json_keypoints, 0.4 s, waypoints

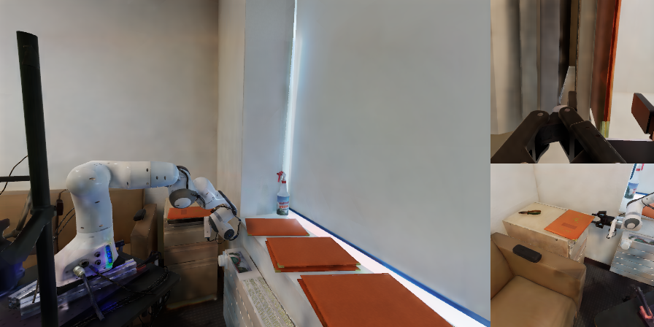R 768 71 -6, 54 84 0, 0 0 100, 55. Camera -348 -858 546, 86 50 -11, 51 -86 3
{"arm": {"points": [702.8, -29.4, -6.2, 767.9, 71.5, -43.6, 768.0, 71.3, 31.5]}}

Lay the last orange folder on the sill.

{"arm": {"points": [702.4, -27.2, -6.3, 767.4, 73.4, -44.6, 767.6, 73.9, 30.7]}}
